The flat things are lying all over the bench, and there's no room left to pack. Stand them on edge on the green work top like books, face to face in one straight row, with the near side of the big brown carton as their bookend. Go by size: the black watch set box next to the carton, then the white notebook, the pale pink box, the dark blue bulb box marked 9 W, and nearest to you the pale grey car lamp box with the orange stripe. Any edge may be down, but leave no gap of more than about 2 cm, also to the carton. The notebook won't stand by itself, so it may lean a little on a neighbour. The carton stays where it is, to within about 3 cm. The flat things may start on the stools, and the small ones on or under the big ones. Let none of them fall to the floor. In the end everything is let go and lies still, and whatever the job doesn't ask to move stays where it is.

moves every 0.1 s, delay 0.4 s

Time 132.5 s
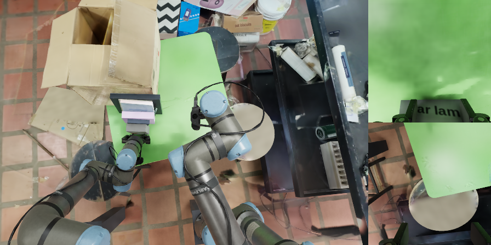C578 R550726289526597499505499600075 L456806295502589545400500504054

L500501504
L500500504
L500501504
L500500503
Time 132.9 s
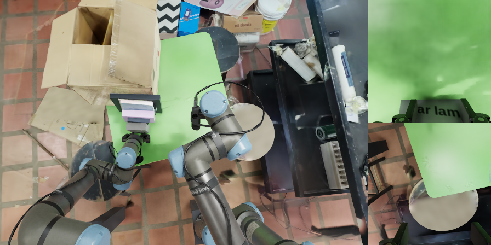C578 R550726289526597499505499600075 L456806296502589545400500504054

L500500504
L500500503
L500500504
L500500504
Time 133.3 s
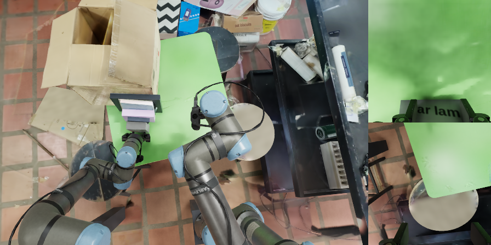C578 R550726289526597499505499600075 L456806297502589545400500504054

L500500504
L500500504
L500501503
L500500502
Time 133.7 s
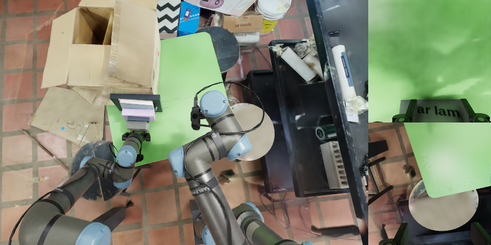C578 R550726289526597499505499600075 L456806298502589545400500504054

hold
hold
hold
L500496498
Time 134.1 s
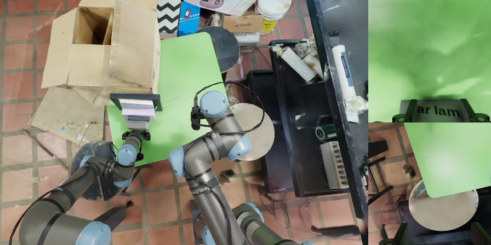C578 R550726289526597499505499600075 L456806299502589545400500504054

L500493494
L500489490
L500489488
L500489488
L500489489
L500488491500500501513
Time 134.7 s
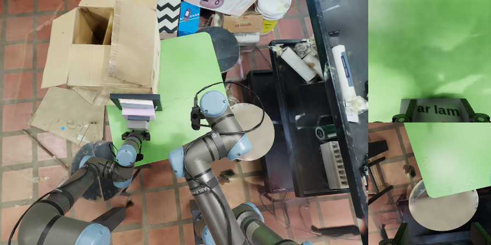C578 R550726289526597499505499600075 L456805298502589545400501504054

L500486493500500501513
L500486494500500500523
L500486494500500500512
L500486494500500500520
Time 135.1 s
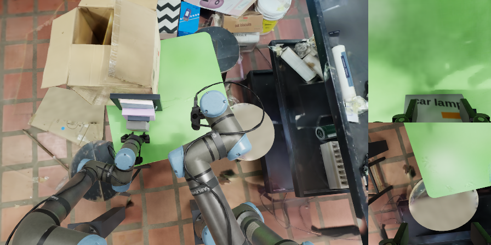C578 R550726289526597499505499600075 L456801295502589545400500504054

L500486494500500500510
L500491495500500500510
L501497497
hold
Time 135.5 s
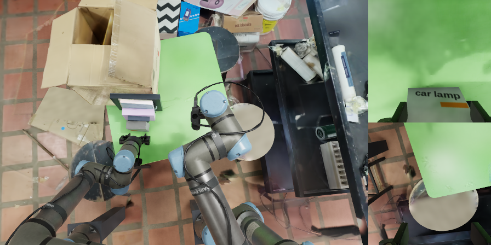C578 R550726289526597499505499600075 L456795293502589545400500504077

hold
hold
hold
hold
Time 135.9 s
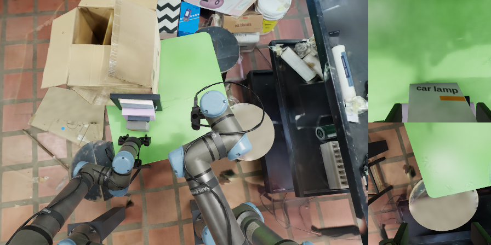C578 R550726289526597499505499600075 L456792292502589546400500504087

hold
hold
hold
hold
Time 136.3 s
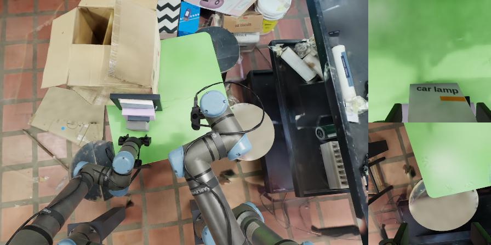C578 R550726289526597499505499600075 L456792292502589546400500504087

hold
hold
hold
hold
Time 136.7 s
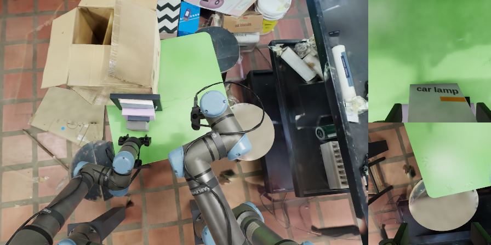C578 R550726289526597499505499600075 L456793292502589545400500504087

hold
hold
hold
hold
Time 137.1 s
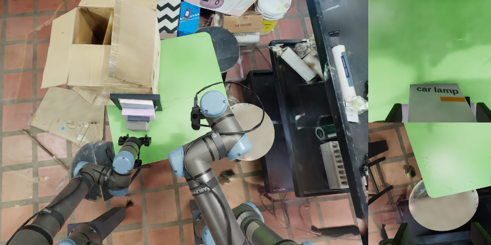C578 R550726289526597499505499600075 L456793292502589545400500504087

done
